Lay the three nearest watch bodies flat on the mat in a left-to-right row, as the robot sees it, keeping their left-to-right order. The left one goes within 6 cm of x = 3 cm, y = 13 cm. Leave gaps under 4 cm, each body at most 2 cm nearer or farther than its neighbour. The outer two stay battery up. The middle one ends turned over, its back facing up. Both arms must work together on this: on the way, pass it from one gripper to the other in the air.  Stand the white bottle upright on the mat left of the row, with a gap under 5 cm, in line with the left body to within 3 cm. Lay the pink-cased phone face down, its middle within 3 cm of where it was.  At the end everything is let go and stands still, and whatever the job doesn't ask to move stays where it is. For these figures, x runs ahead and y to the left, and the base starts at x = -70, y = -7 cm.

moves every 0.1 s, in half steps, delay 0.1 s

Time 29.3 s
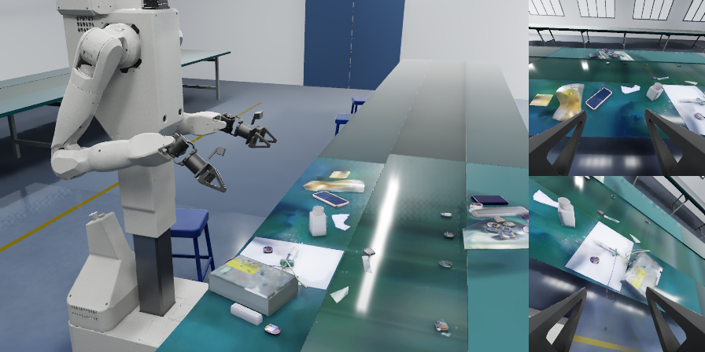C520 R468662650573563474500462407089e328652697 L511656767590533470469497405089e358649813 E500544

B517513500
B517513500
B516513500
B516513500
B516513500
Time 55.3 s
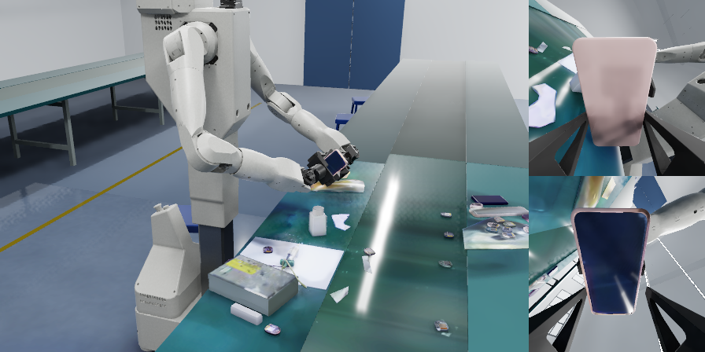C520 R567671744557499582442429539080e446630650 L564678750443501418441430540078e517637858 E500544

R438526401496524531489 L518522534525510470490
R435536400495534546500 L521526535534512458490e542450542
R426540409495536553500 L519526531538516453490e544446542
R424540410495538553500 L521522531538516451490
R426538409495538553500 L523526530538516451490
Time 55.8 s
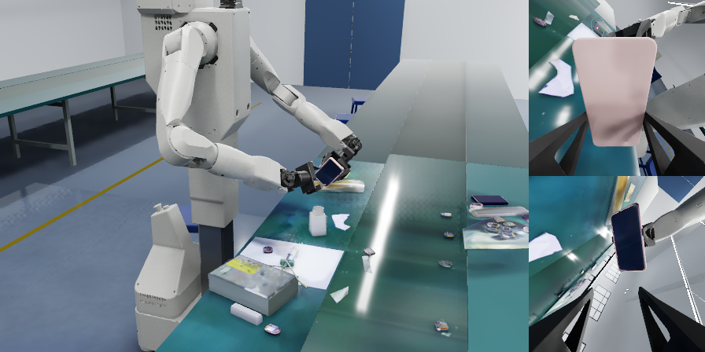C520 R553679720573526562485417553067e428620638 L566689758442544431423443528078e523629865 E500544

R430534408495538553500 L516526528537516453490
R431532407495538553500e436452474 L514528529539516454490
R434530409496538550500e443454477 L514528529539516454490
R427536413496538550500 L518526528538516453490
R421544415495538553500 L518526528537516453490
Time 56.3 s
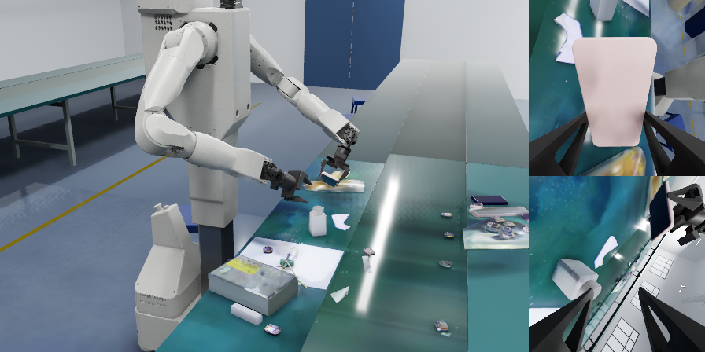C520 R538689697570562535541425551067e414609631 L568699766459583461409467525078e528622869 E500544

R431534412494538551500 L520524527537516453490
R438528407494538551500 L520526527537516453490
R440526409494538551500 L520524521537514453490
R438530409494540549500 L519522517535514454490
R440528409494540549500 L516522509521510469490e500508483
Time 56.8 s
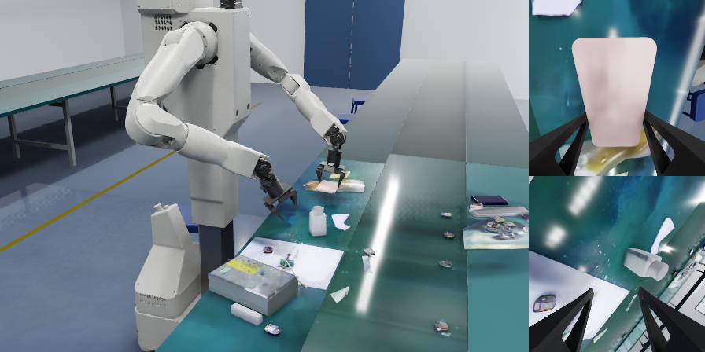C520 R521698676541590513585457531067e410602627 L570709775492600497405494531078e531619869 E500544

R441530404494540549500 L517522500507506485490e491516486
R445530405494540549500e505506502 L509522495500502494490
R449528408494540549500e511514507 L500524500
R464536439497528533500 L501516502
R471546472500514519500 L504510499
